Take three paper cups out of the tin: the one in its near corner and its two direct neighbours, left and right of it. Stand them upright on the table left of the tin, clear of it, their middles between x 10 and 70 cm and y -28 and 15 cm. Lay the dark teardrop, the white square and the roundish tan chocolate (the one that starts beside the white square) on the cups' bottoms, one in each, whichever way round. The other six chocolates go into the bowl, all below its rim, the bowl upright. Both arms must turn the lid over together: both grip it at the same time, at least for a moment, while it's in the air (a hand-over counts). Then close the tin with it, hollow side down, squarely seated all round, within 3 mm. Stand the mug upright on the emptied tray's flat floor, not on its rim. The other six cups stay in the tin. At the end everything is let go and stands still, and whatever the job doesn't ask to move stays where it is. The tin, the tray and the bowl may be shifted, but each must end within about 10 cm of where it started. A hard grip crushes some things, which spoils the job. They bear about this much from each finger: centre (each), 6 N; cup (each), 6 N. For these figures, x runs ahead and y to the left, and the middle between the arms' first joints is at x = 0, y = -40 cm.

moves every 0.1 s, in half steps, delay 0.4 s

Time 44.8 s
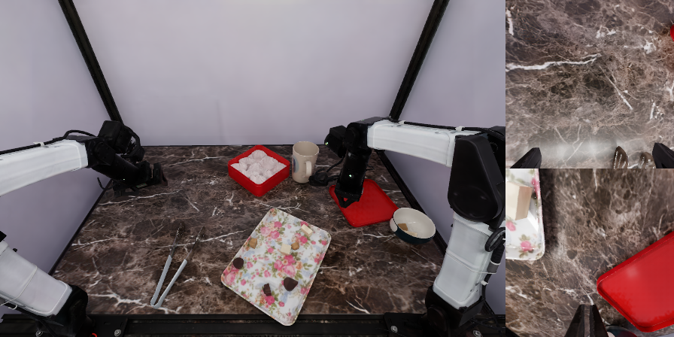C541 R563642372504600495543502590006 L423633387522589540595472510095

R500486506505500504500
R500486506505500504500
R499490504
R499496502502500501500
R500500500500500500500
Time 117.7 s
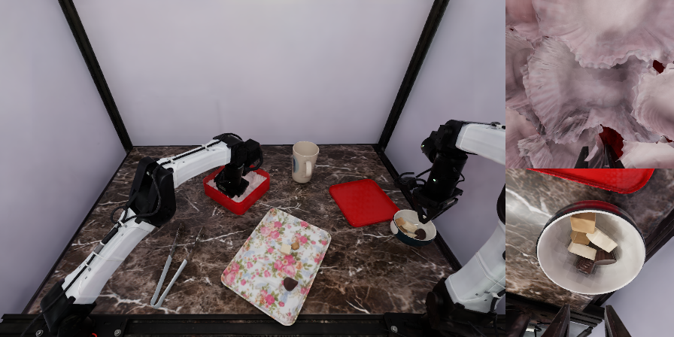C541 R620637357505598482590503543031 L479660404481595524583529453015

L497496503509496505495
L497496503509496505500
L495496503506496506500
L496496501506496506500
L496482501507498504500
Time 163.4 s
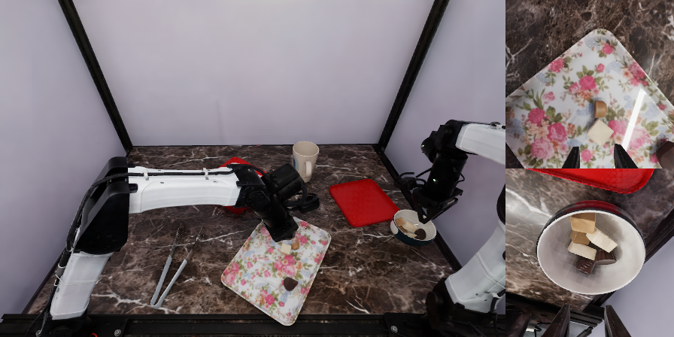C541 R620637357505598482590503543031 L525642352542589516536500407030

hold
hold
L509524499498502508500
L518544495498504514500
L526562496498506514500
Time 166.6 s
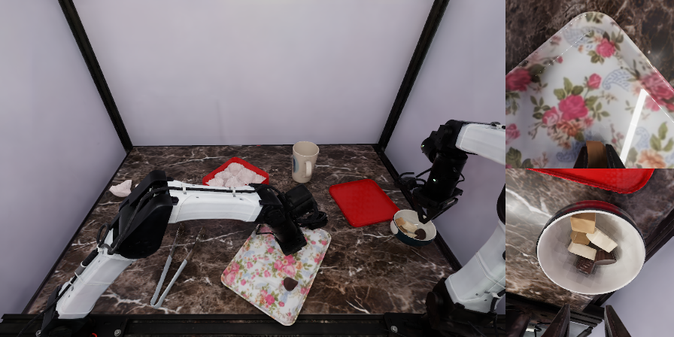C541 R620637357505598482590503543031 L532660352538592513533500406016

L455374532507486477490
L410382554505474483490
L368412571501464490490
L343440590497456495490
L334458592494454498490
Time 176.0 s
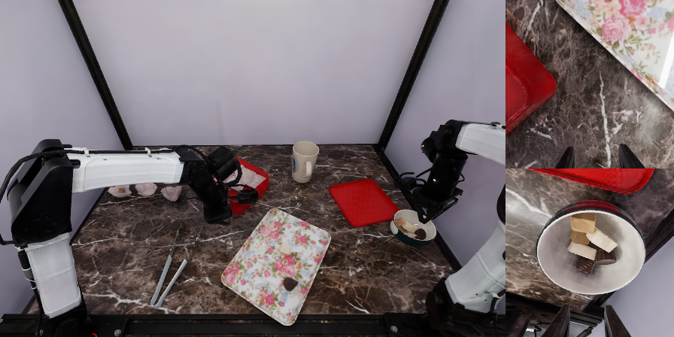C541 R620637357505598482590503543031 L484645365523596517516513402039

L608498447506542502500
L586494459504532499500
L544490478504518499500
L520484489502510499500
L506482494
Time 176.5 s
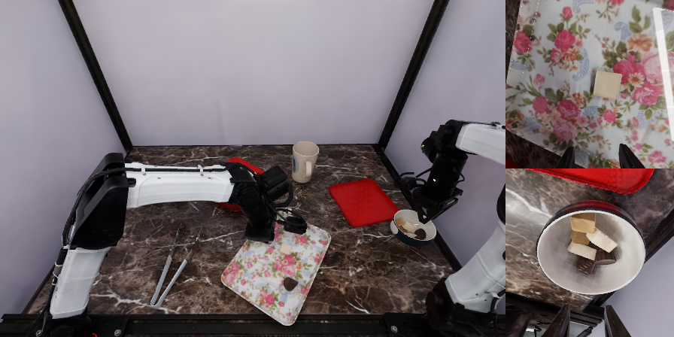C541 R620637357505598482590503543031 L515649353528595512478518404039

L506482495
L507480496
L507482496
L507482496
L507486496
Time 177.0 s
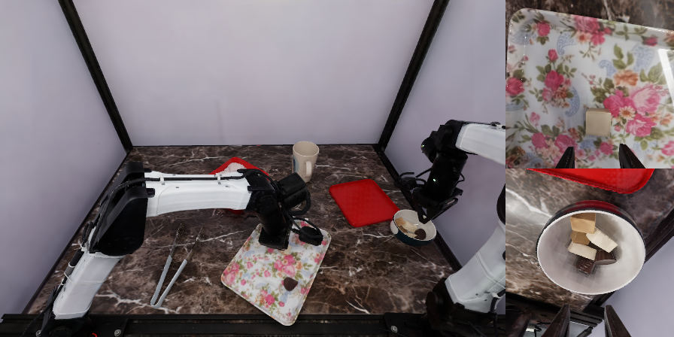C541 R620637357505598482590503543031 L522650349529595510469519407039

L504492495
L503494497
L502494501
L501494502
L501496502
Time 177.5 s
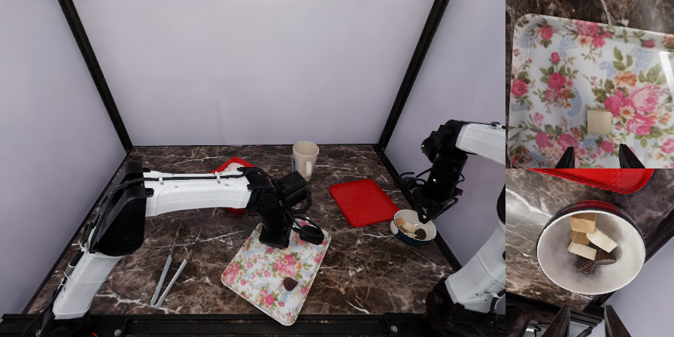C541 R620637357505598482590503543031 L522649349529595511468520407039

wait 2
L503516503499500502500
L507534504498500506500
L511546505
L511562505498500506500
L502572501498500508500
L500568500498500506500
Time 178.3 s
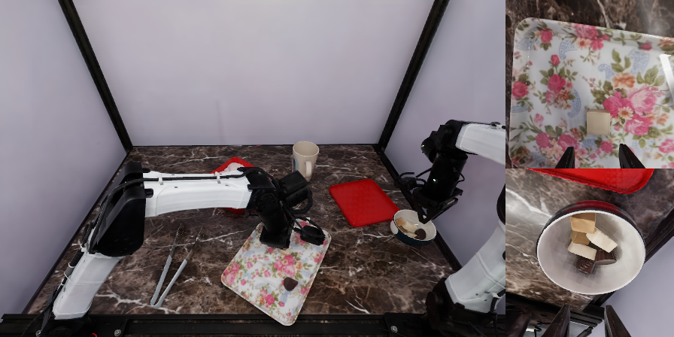C541 R620637357505598482590503543031 L523648349530595511468520407039

L498554499
L495546496
L493542496498500506500
L493538496498500506500
L491538495498500508500
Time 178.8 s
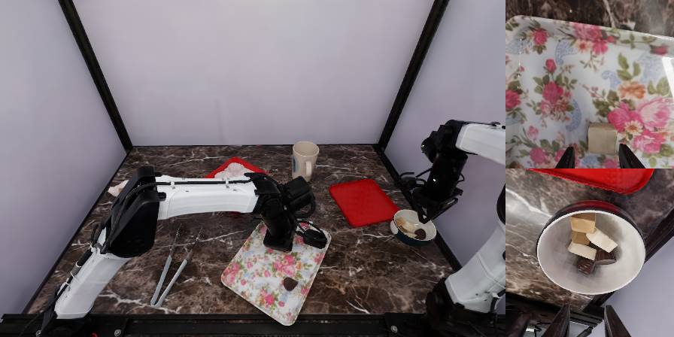C541 R620637357505598482590503543031 L525654350528595510468520407039

L491538495496500507500
L491536495496500507500
L491524495
L497508497
hold
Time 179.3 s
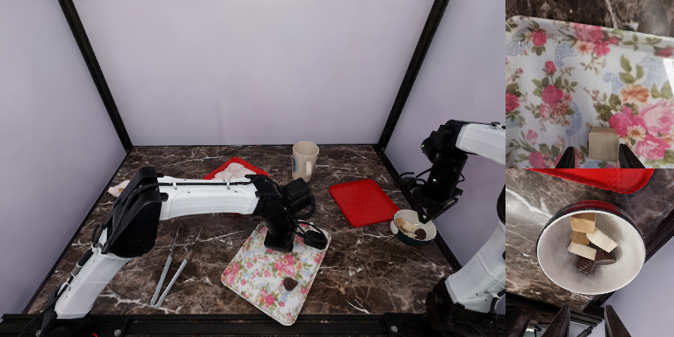C541 R620637357505598482590503543031 L525656350528595510468519407039

L504492501
L504492501
L502494501
L501494502
L501494502
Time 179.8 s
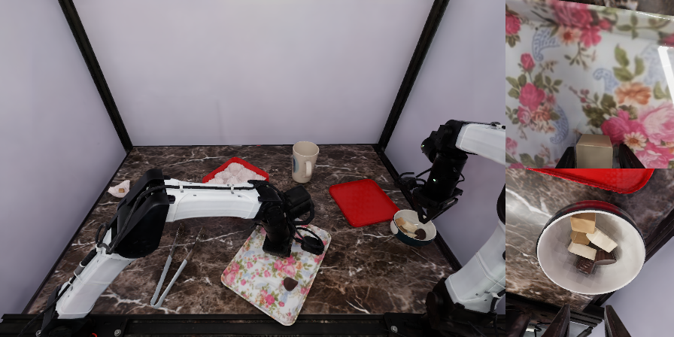C541 R620637357505598482590503543031 L524660349525596509467517407039

L502494501
L501494502
L501494502
L502494501
L502494501
L502494501
L502494501
L502494501
L502494501
L502494501
L502494501502500499478
L502494501501500498478
L502494501501500498485
L502496501501500498492
L502496501501500498492
L502496501501500498492
L506470502504500493490
L510444503506500487490
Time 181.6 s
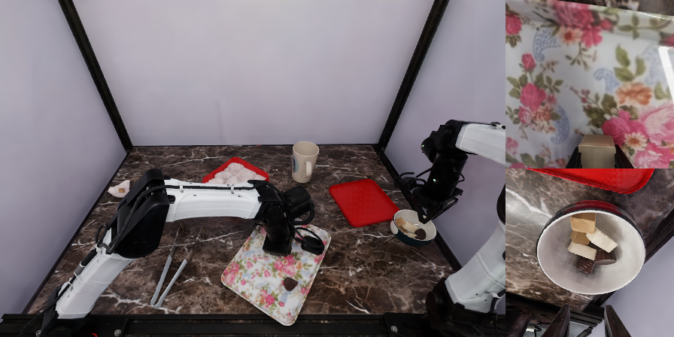C541 R620637357505598482590503543031 L524660349525596509467517407026

L504412507508498481490
L501386509509498476490
L449406522502484486490
L402436539495470496490
L356476554487458509490
L330496572485452514490
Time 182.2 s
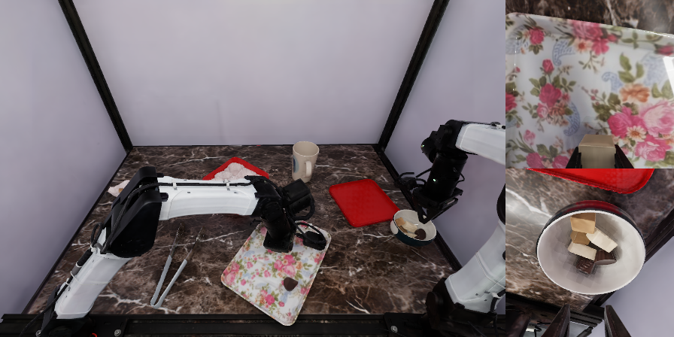C541 R620637357505598482590503543031 L525653350531595511468521408026

L322502571482450518490
L321502560482454518490
L326500558483456516490
L326504556481458515490
L328508558481456515490
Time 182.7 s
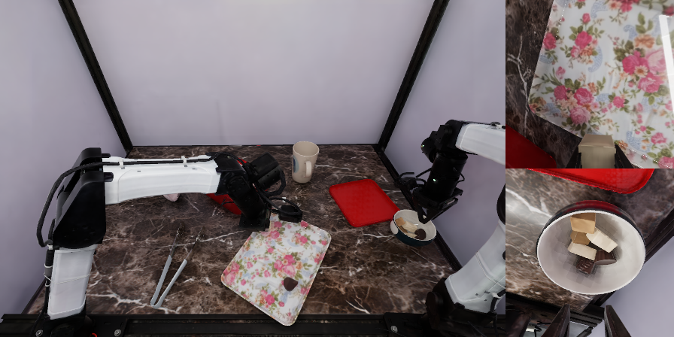C541 R620637357505598482590503543031 L506640358531594516486521403026

L331514560479456514490
L334520558478446512490
L336522559476438509490
L338526557477432508490
L340526560477428508490
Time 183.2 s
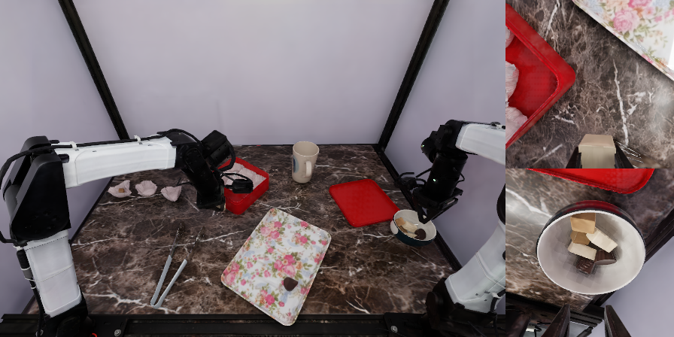C541 R620637357505598482590503543031 L474637374520596518515516402025

L354528560479434506490
L369530565479438506490
L400534555482452505490
L421536541484464504490
L454530515486478504490
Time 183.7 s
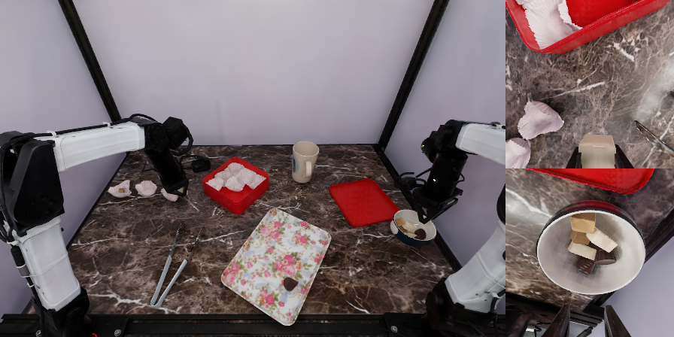C541 R620637357505598482590503543031 L442638389509598517552510415025

L474524503487488502490
L487522496489492503490
L492522493489494503490
L492526493489494503490
L490526493489496503490
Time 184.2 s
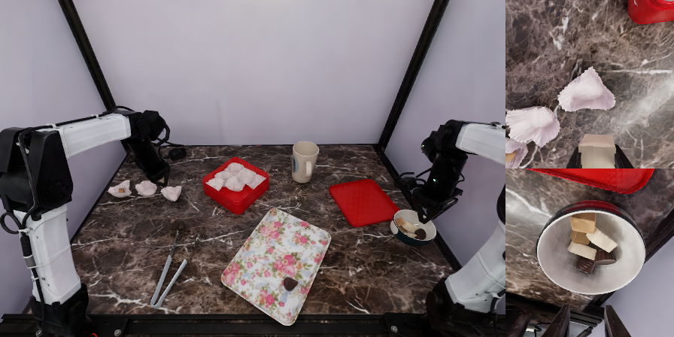C541 R620637357505598482590503543031 L426639400505599515572507431025

L492522493489496503490
L495514496493498502490
L496502499
L498496499
L498496501
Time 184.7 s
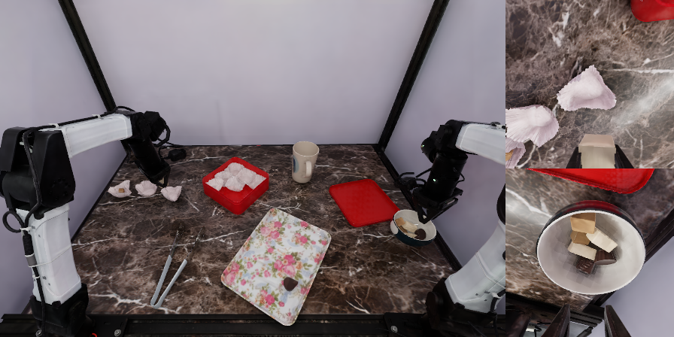C541 R620637357505598482590503543031 L426642399504599511573505432025

L498496501
L498496501
L499496502
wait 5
L504510520
L511522539502500499490
L515538548
L513560546500500500490
L510568530
L508566521
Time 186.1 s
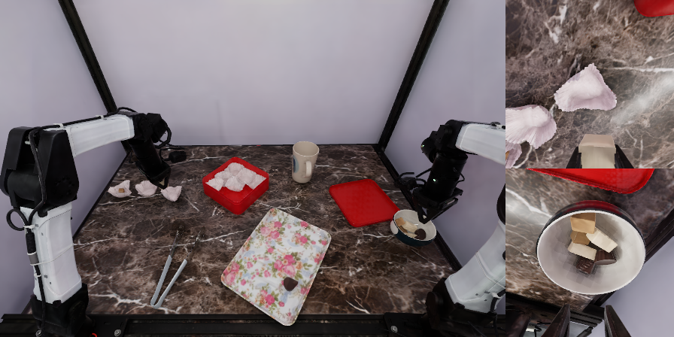C541 R620637357505598482590503543031 L426641401503599512574506433025

L505560510
L503566497498500499490
L500562487494500500490
L502548488493500502490
L502536492
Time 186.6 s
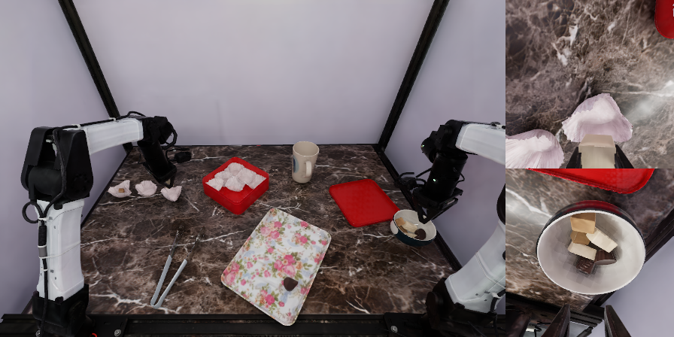C541 R620637357505598482590503543031 L427649408504599513574506433025

L500532492
L501532490494500500490
L501532490494500500490
L502530488494500500490
L501520490
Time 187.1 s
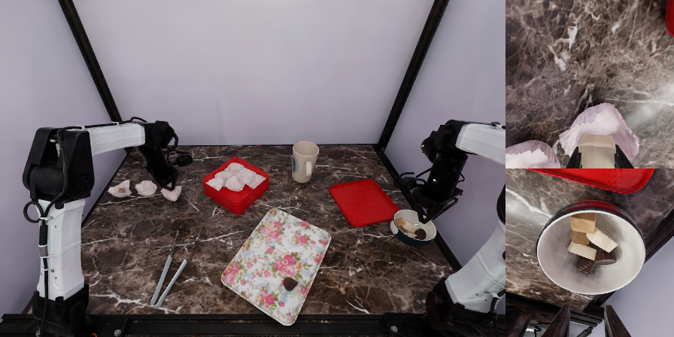C541 R620637357505598482590503543031 L427653407503599513574506433025

L502508494
hold
L502496501
hold
hold
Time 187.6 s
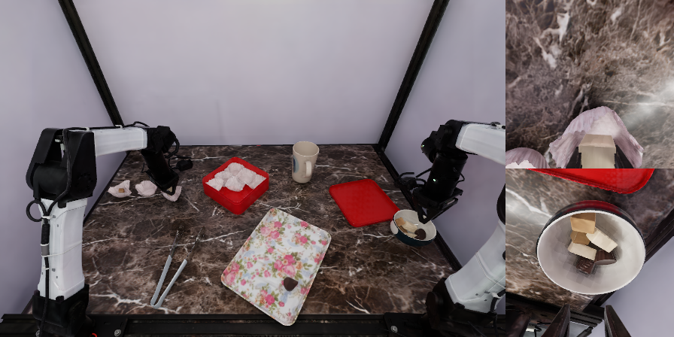C541 R620637357505598482590503543031 L427657406503599510574505433025

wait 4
L500498500500500500514
L500498500500500500506
hold
hold
hold
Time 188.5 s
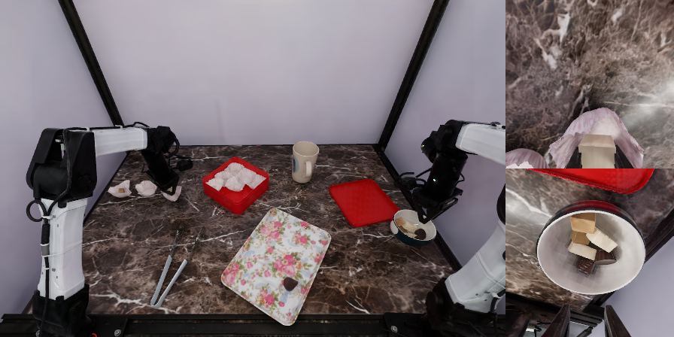C541 R620637357505598482590503543031 L427657406503599510574505433026

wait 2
L497470489496500501500
L496444480491500503500
L511408476496502501500
L529378482503504497500
L571394451508512494504
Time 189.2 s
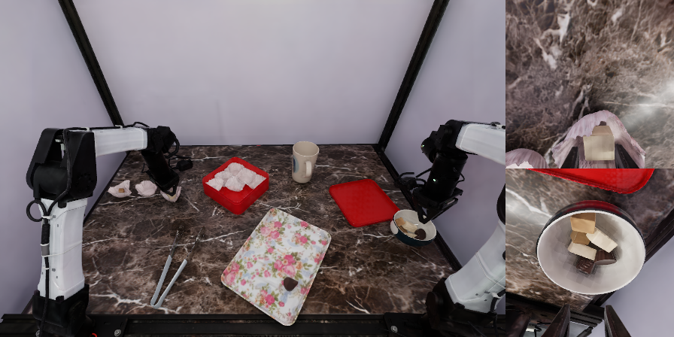C541 R620637357505598482590503543031 L427657406503599510574505433031

L612412419511522491500
L644438385509530490507
L649462368503530490500
L643478372501526490506
L640486382503522489500
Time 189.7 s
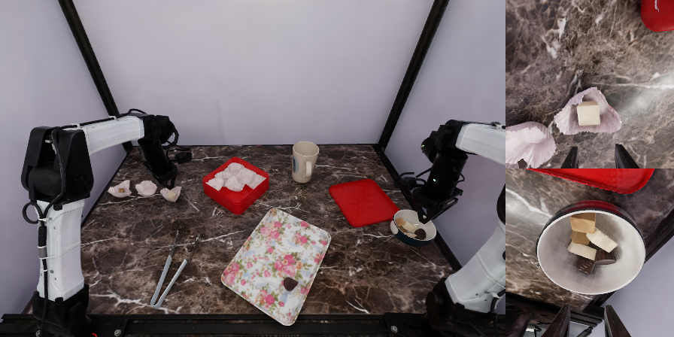C541 R620637357505598482590503543031 L431645402503600509573504431033

L642492384503520489505
L646494384504520487500
L648498386504522487500
L646504385504522487500
L646512385502524488500
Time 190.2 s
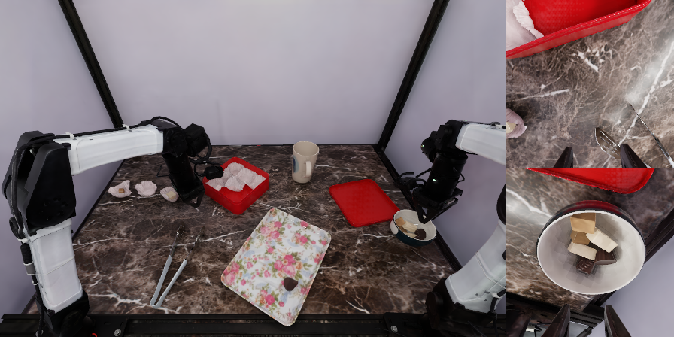C541 R620637357505598482590503543031 L461639374507599507554502416042

L647520388501524490500
L650528391500522492500
L654530392501522490500
L648526399501520490500
L642522403501520490500
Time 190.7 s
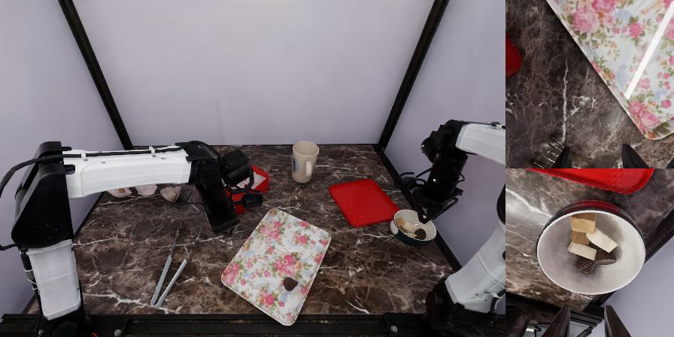C541 R620637357505598482590503543031 L488640349513599506535501406044

L617518425501516490500
L593514441500514492500
L552508466502508494500
L529502486
L512500495
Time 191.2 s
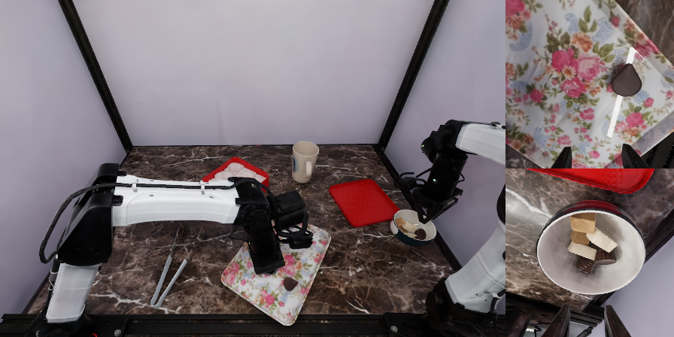C541 R620637357505598482590503543031 L516647328518598503519500402044

L511498497
L511498497
L511498497
L511498497
L511498497
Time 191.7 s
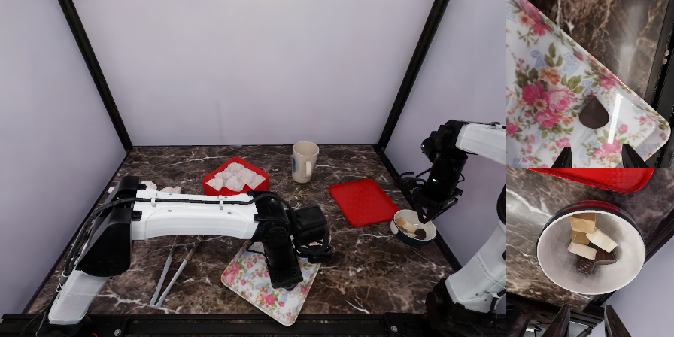C541 R620637357505598482590503543031 L521648324519598503516500401044

L511500499
L506502500
L504504501
hold
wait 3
L506518502499500502500
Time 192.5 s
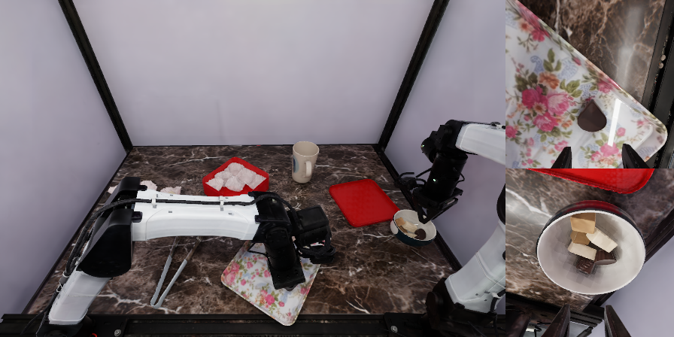C541 R620637357505598482590503543031 L522647323520598503516500401044

L511536503
L513548504
L513550504
L508544502499500502500
L499542502
L492534500
L488526498
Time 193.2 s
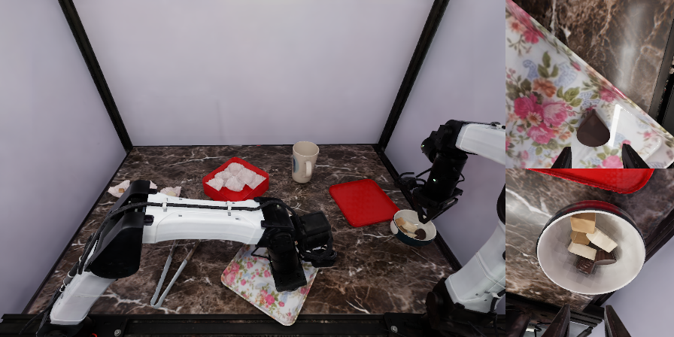C541 R620637357505598482590503543031 L524654324519598503516500401044

L488518498
L488512498
L486512498498500506500
L487512500498500506500
L492506500
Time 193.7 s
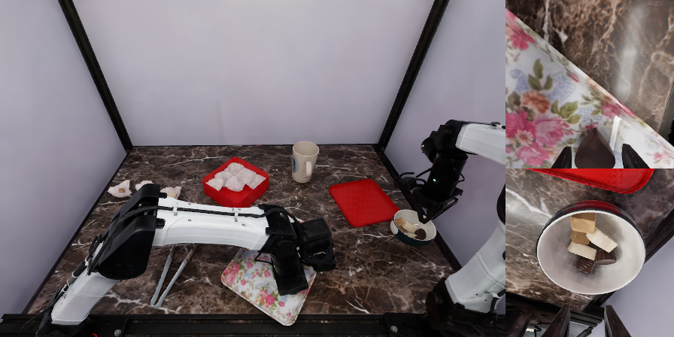C541 R620637357505598482590503543031 L525658324520598503516500401044

L492506500
L492506500
L492504500
L494502500
L496502501
hold
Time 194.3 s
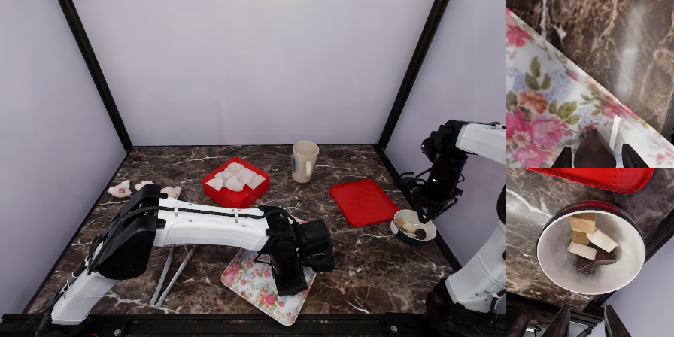C541 R620637357505598482590503543031 L524659324519598503516500401044

hold
hold
hold
L502500501500500500477
L500500500500500500477
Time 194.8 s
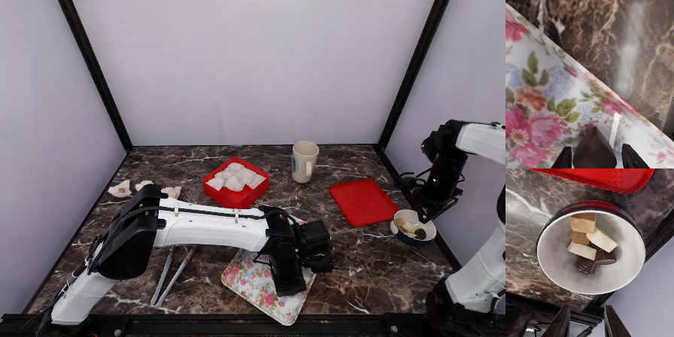C541 R620637357505598482590503543031 L524659324518598503516500401044

L502498501500500500485
L502498501500500500490
L502498501500500500490
L502498499500500500490
L506472500500500494490
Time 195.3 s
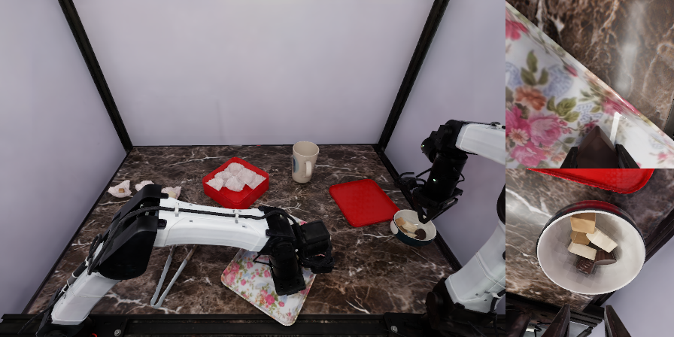C541 R620637357505598482590503543031 L523659324518598503516500401032

L510446501502500486490
L508412509504498478490
L504378514504496472490
L463376545503482476490
L427386576501472484490
L384418605497460495490
L368444619494456500490
L360460610493458504490
L361460600493460504490
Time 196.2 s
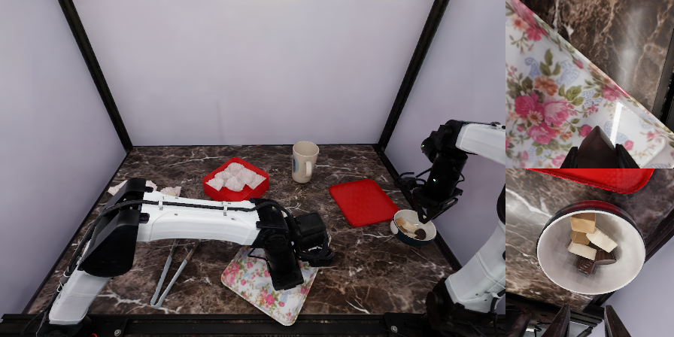C541 R620637357505598482590503543031 L519649327523597505520500402032

L364456597493462502490
L365454595495464503490
L359458593495464503490
L356464590494466505490
L353470585494466505490
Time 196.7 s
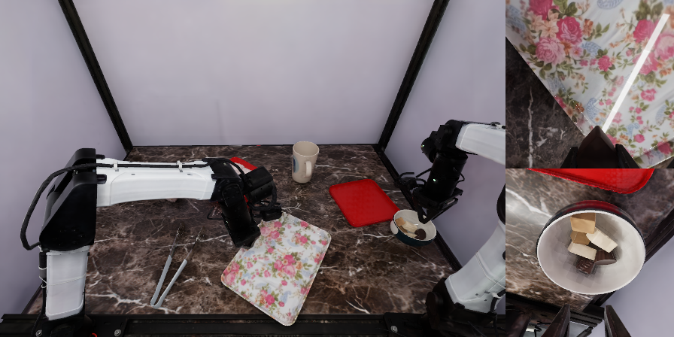C541 R620637357505598482590503543031 L491645351514599506549498413032

L354474583494466505490
L353476579497460503490
L353476579499454502490
L353478579499450502490
L353480579501450502490
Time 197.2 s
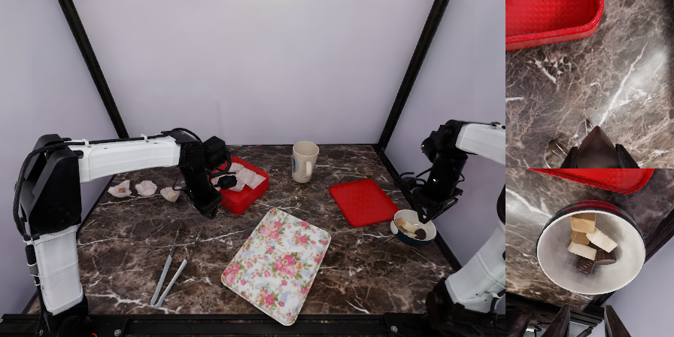C541 R620637357505598482590503543031 L465642371507600504570498429032

L354482583501448502490
L354492583499448504490
L360498576496452505490
L364500569496454505490
L393496557501464504490
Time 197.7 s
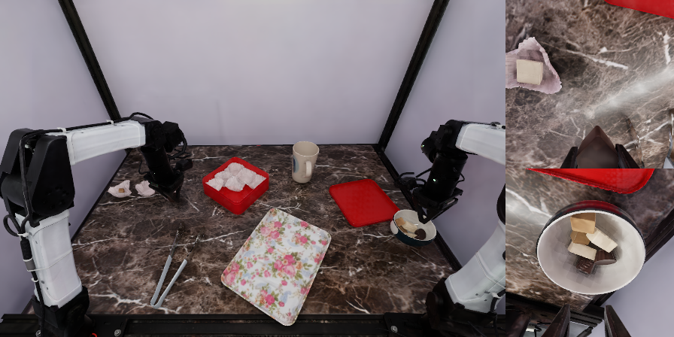C541 R620637357505598482590503543031 L434642387503600502590498457032

L419492546503472503490
L456488526503484503490
L483484516503492503490
L496484507
L498484506
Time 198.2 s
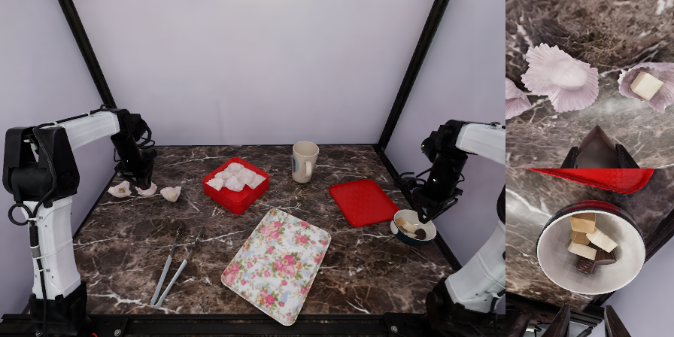C541 R620637357505598482590503543031 L407644401501600500599498487032

L498484508
L498484508
L498486508
L499492504
L500494500
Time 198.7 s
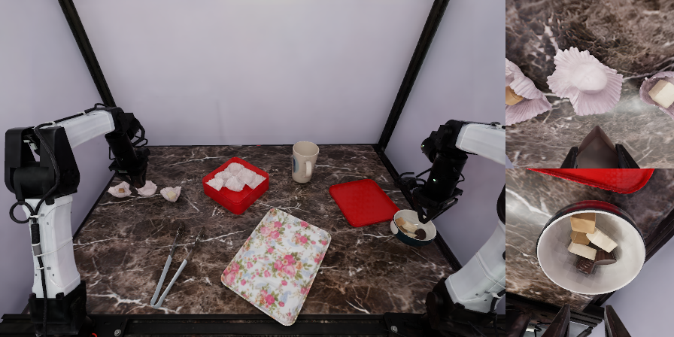C541 R620637357505598482590503543031 L403644403501600499600499492032

L502496501
L502496501
L502496501
L502496501
L502496501
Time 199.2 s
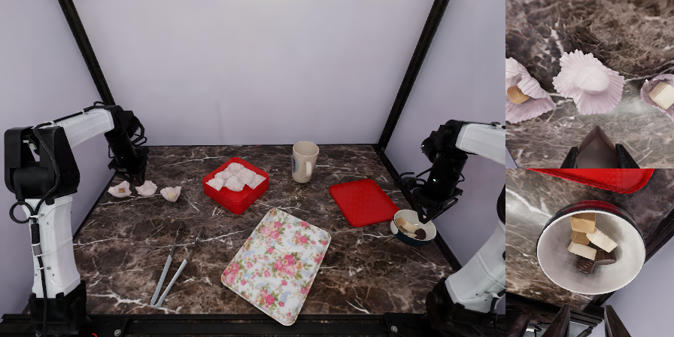C541 R620637357505598482590503543031 L403643404500600501600500492032

L502496501
L502496501
L502496501
L502496501
L502496501
L502496501
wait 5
L500510521
L500522540
L503536553504502499490
L501564551
L502586528494500500490
L502586521
L501578509496500499490
L502580494492502500490
L500574487489502501490
L501560490490500499490
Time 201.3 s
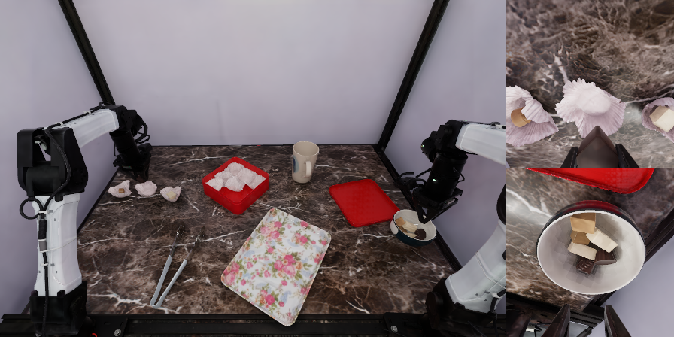C541 R620637357505598482590503543031 L403647412500600504600500492032

L500548494492500500490
L500546494492500500490
L501546490490500499490
L499546489489500501490
L500542487489500501490
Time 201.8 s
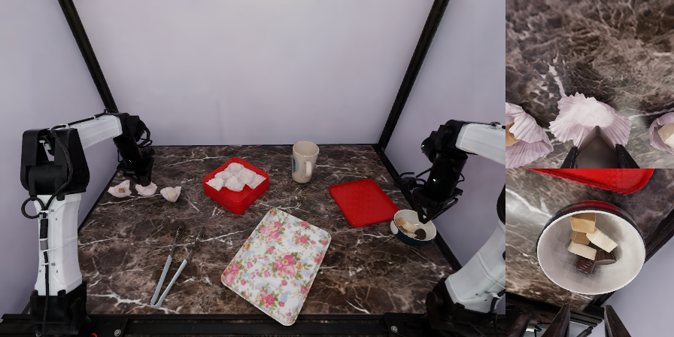C541 R620637357505598482590503543031 L403651412500600505600500492032

L500530492492500500490
L501510496
hold
L501492502
L501494502
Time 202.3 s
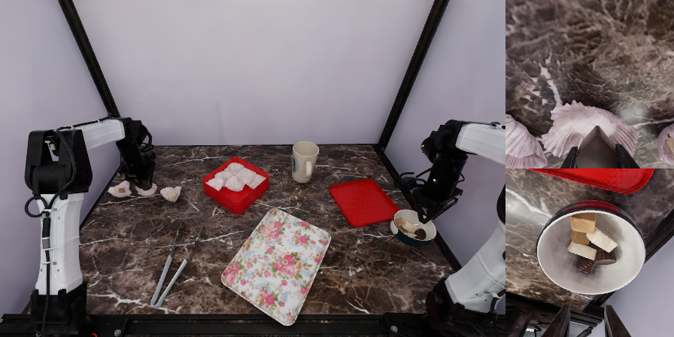C541 R620637357505598482590503543031 L403657411500600500600500492032

L499494502
L501494502
L501494502
L501494502
L501494502
L501494504
L499494504
L499494504
L499494504
L499494504
L499494504
L499494504
L499494504
L499494504502500501514
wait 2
L500498500500500500492
L501500498500500500491
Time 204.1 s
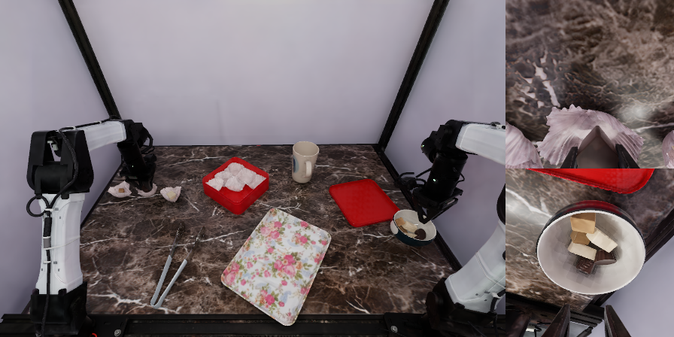C541 R620637357505598482590503543031 L403658411500600500600500492033

L501500498500500500494
hold
hold
hold
R482488519506506506500 L499482489496500501500
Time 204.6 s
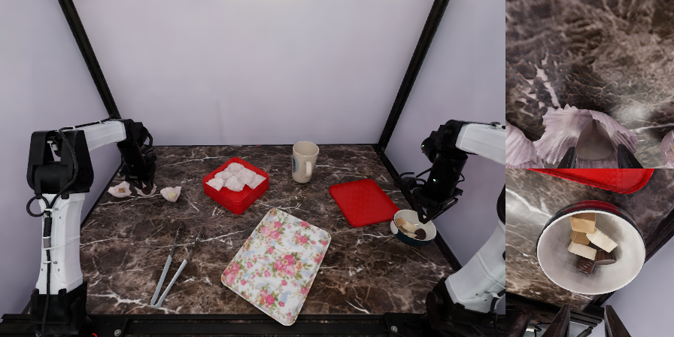C541 R620637357505598482590503543031 L403657411500600501600500492036

R461474540514510510500 L500464479492500500500
R431452582527512514500 L499436481494500500500
R409434614538514520500 L500414485
R391428638545516524500 L499412496500500500500
R384432647549518525500 L501418502504500499500
R380440654551518526505 L501448496
R380444662553516526505 L501474490
R379448670551516526500 L500490485
